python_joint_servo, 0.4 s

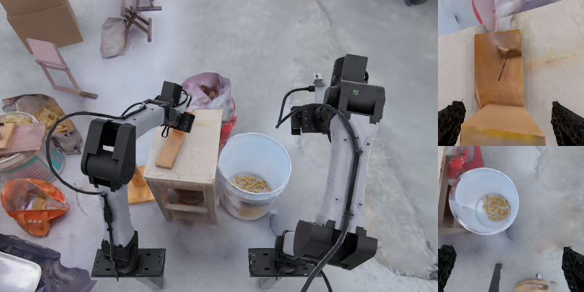R joints -15 76 99 -84 -5 -13, 272 -282 756, 49 -3 -87, -1 -100 2, 94. L joints -15 115 82 -24 -2 4, 486 109 514, 53 -10 -84, -29 -95 -7, 77. Camera -165 -41 1296, 57 0 -82, 0 -100 -1
right.servo_j([-0.255, 1.327, 1.732, -1.463, -0.087, -0.226])
right.gripper.move(0.094)
left.servo_j([-0.260, 1.999, 1.431, -0.424, -0.043, 0.066])
left.gripper.move(0.077)

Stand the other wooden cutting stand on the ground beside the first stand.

left.servo_j([-0.260, 1.998, 1.434, -0.427, -0.044, 0.066])
left.gripper.move(0.034)
